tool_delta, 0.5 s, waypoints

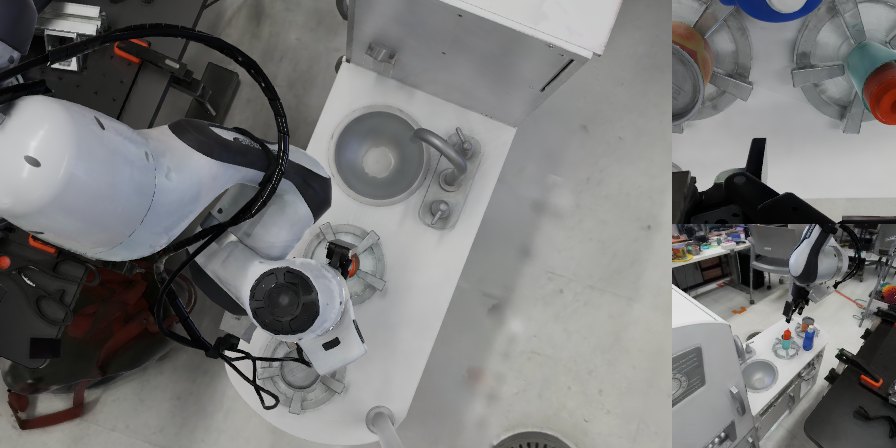R 2 1159 12, 14 99 3, 32 -7 95, 87. Camera 1311, 0 100 10, 100 0 0

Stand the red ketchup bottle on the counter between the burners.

R515543497498489492501
